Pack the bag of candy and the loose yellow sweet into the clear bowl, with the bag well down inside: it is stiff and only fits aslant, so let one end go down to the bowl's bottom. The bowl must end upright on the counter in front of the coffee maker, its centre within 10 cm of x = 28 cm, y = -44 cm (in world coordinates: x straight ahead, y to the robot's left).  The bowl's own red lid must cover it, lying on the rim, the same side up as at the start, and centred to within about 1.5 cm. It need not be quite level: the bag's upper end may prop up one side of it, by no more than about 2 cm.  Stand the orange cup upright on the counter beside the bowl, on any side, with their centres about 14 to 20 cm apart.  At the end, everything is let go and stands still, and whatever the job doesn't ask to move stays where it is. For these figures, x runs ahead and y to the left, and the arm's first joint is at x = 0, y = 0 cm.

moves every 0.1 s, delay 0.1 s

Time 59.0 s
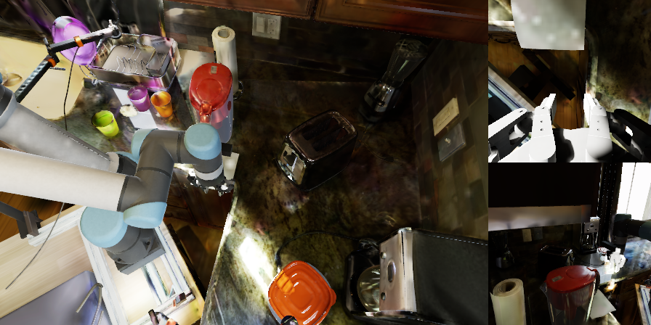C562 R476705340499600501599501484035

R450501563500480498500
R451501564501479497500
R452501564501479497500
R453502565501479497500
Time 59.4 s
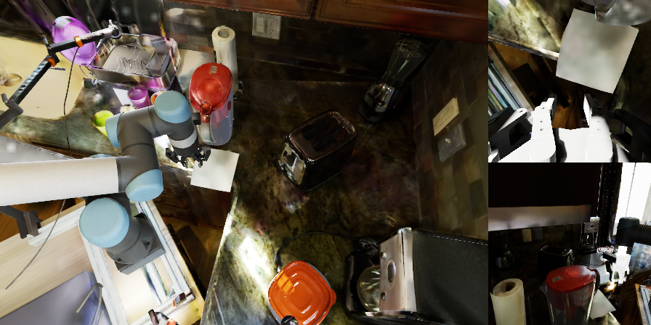C562 R458705363501600502600498510035

R454502566500478497500
R456501566501478496500
R457500567501477496500
R458500568502477496500
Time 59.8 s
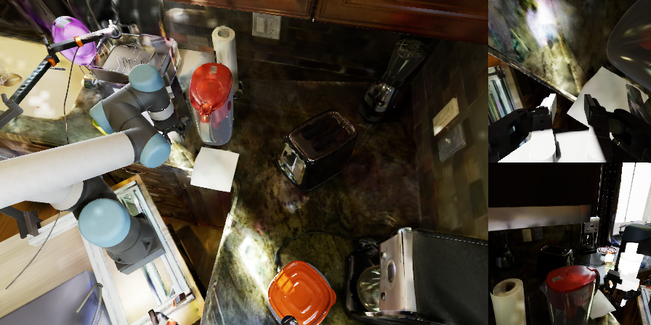C562 R442706387505600503593494537035

R459500569502477496500
R460501570502477495500
R460501570502477495500
R464503563502483496500
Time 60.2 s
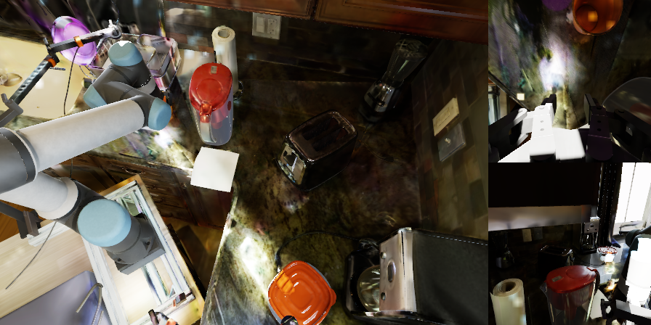C562 R427706412508599507578489562035

R468505555502489498500
R478505538501495499500
R485503526
R493501511
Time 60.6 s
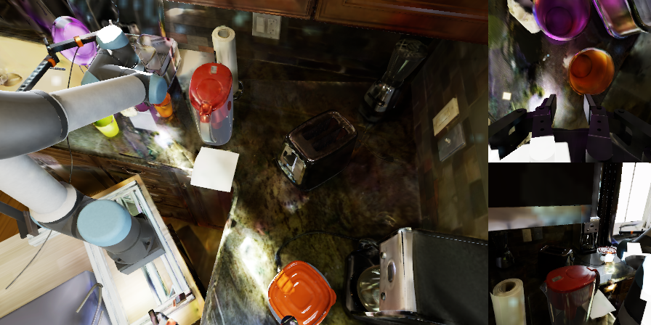C562 R416708430510599510568486572035

R497500505
hold
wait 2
R498503503
R495508505
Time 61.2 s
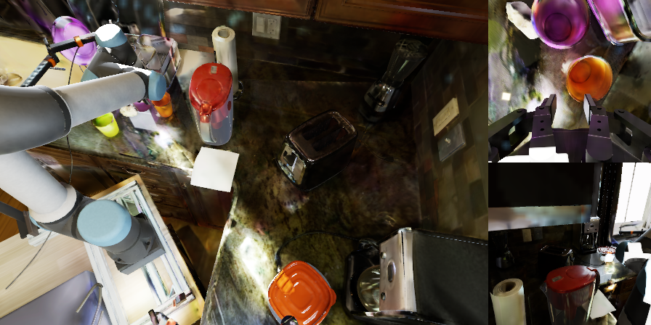C562 R415709432510599510568486572035

R493519507
R492526508
R496531507
R499530505
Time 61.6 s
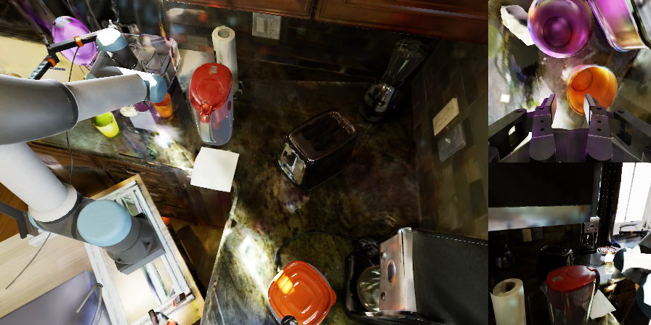C562 R413715434510599511568485572035

R501522501
R501514499
R500506499500500501465
R500504499500500501465
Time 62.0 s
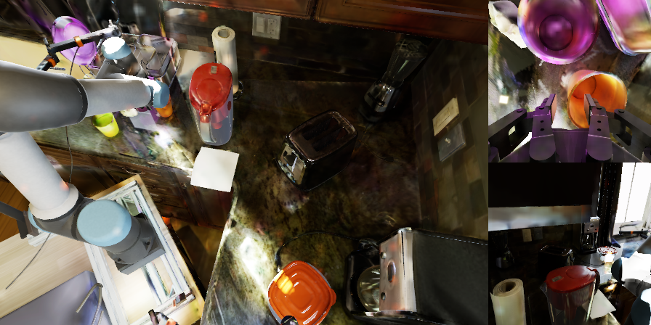C562 R413722435510599511568485572034

R500502499499500500466
R500502498499500500482
R500502498499500500494
R500502499500500501494
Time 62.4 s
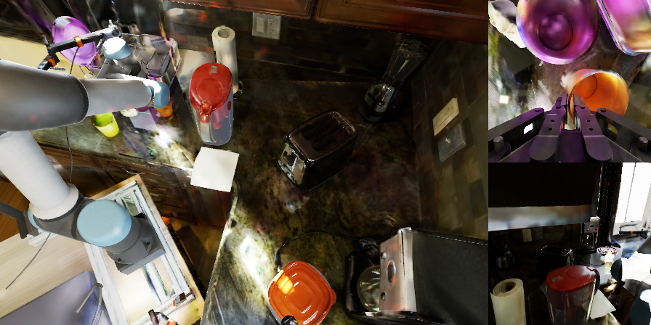C562 R413723435510599511568486572006

R500501499500500500494
hold
R500501498
R500501498
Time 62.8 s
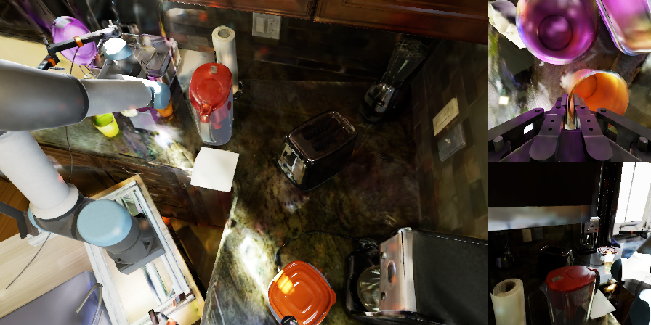C562 R413723436510599511568485572006

R500501498
R500501498
R500501498
R500501498
R500501498
R500495498
R500489498
R502476493499502500494
R505468489500503500494
R514472474500508500494
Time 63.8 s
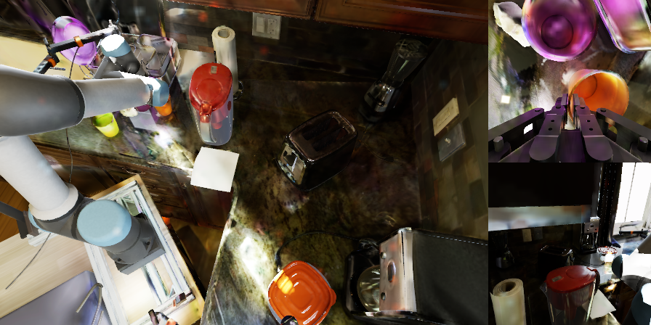C562 R413718434509599510569486571006

R521482462500511500494
R529493445500516500494
R533496438500518500494
R536499433500520500494
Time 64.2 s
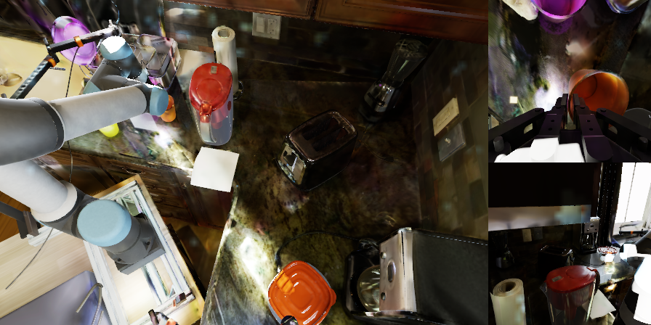C562 R421712419511599509579486560006

R536499433500520500494
R537500433500520499494
R537500433500520499494
R538500434500520500494
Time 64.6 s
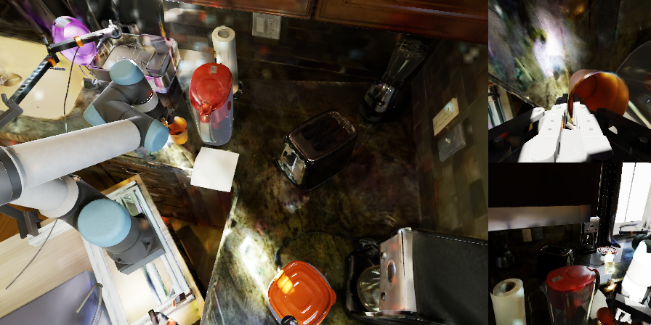C562 R434712395513599506591486539006

R538499434500520500494
R540500435500520500494
R540500436500520500494
R541500436500520500494
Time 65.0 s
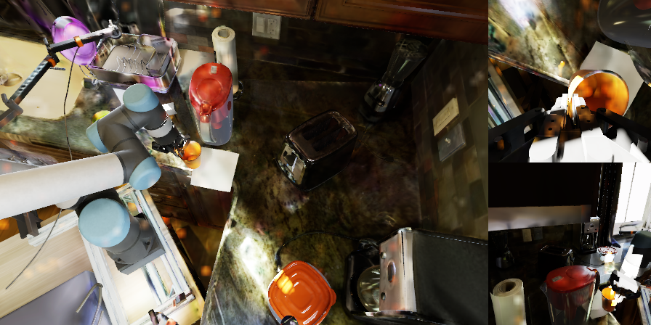C562 R448712371514599503598486514006

R540500436500520500494
R541500437500520500494
R542501437500521501494
R543500438500521501494
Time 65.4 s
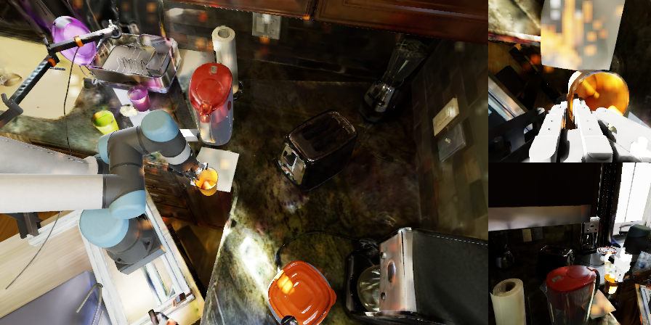C562 R464712348514599499598486489006

R543501438500521501494
R545500440500520500494
R546500440500520500494
R547499440500520500494
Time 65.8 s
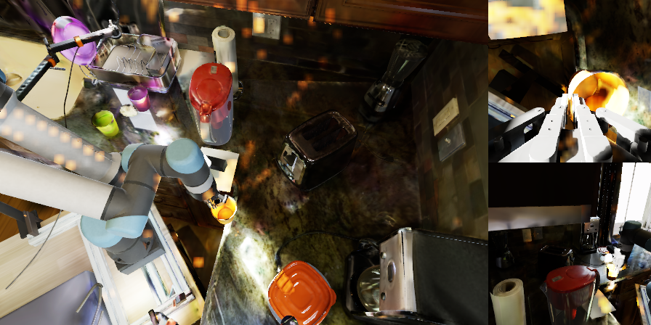C562 R480713326513599495592486464006

R547499440500521500494
R542502447500518500494
R536504454499516500494
R524515470499510500494
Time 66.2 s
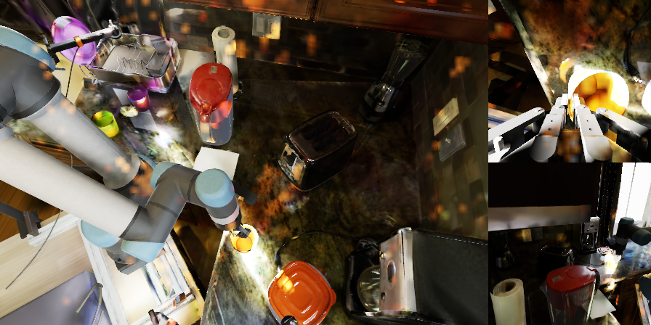C562 R495713305511599493581487442006

R516524480499507500494
R507525492
R503518496
R500510499
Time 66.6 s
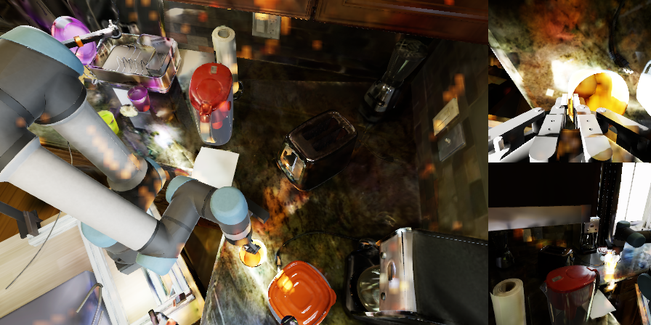C562 R501720298511599491576486436006

R499507499
R499503500
R499502500
R498502500
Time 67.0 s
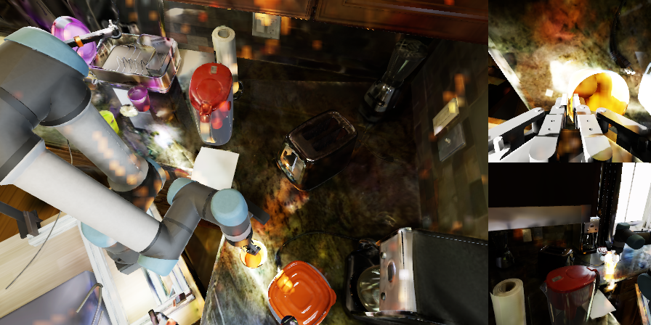C562 R501722298511599491576486436006

R498502500
R498502501
R498502501
R498502501
R498502501
R498502501
R498502501
R498502501
R498502501
R498502501
R498501501501500501524
R498501501501500501524
R498501501501500500524
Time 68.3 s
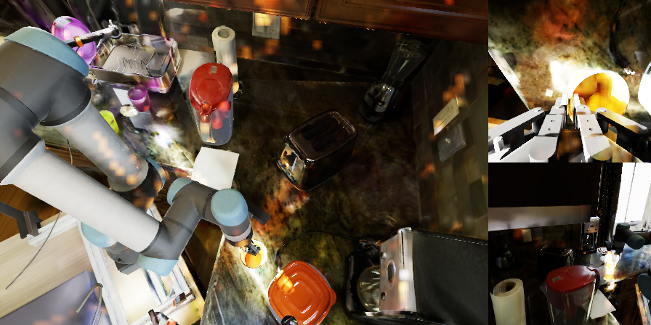C562 R501722298511599491576486436012

R499501500500500500512
hold
hold
hold
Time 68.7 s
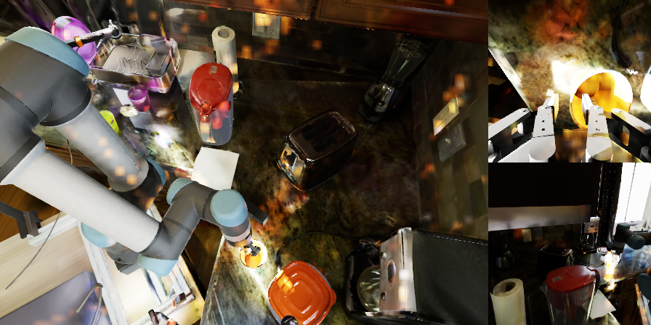C562 R501723298511599491576486436030

R500493500
R499488501
R498471502500500500540
R498459502500500500540
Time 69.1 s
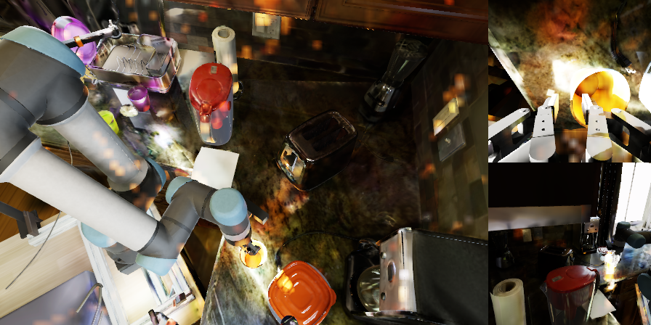C562 R500720299510599492576487436031

R499449501500500499540
R500450501500500499540
R501462500500500499527
R501473500499500500515
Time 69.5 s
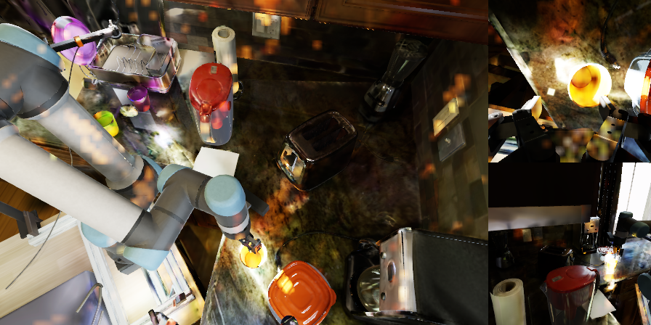C562 R500704299511599492576487436077

R501488500
R501494500
hold
hold
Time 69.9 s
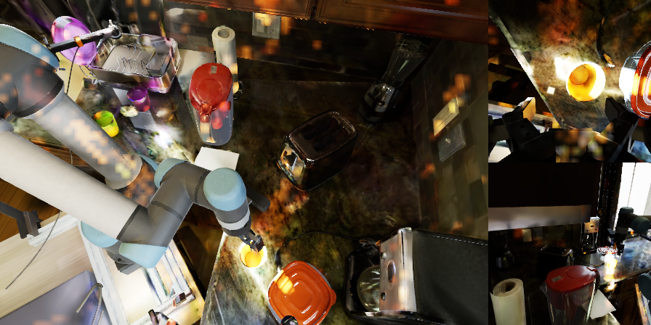C562 R500699299510599491576486436085

hold
hold
hold
hold
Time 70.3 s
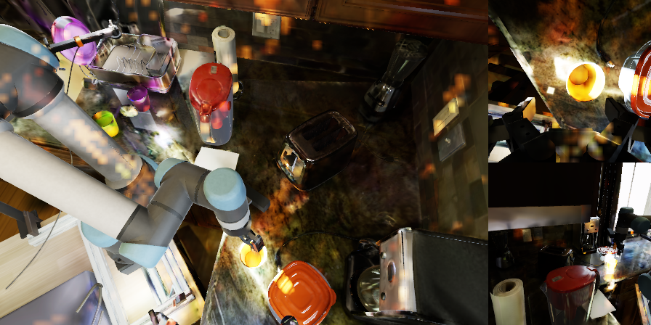C562 R500699299510599491576486436085

hold
hold
hold
hold
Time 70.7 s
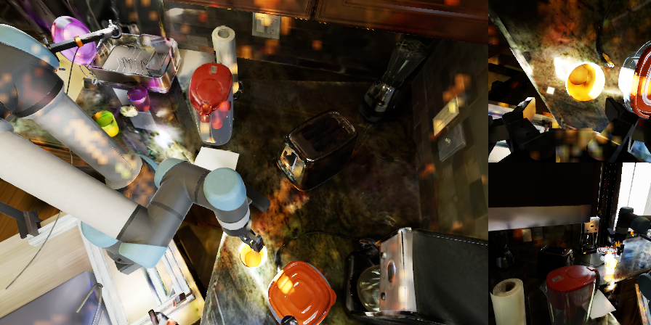C562 R500699299510599491576486436085

hold
hold
hold
hold
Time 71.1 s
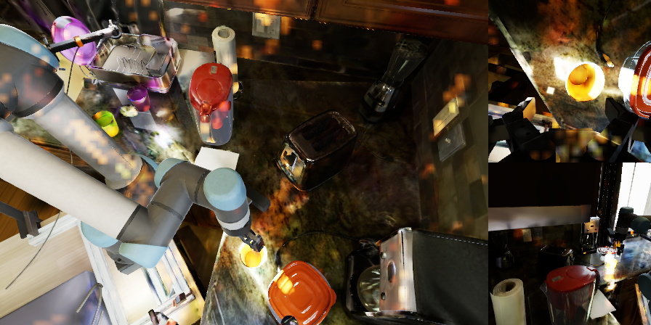C562 R500699299510599491576486436085

done
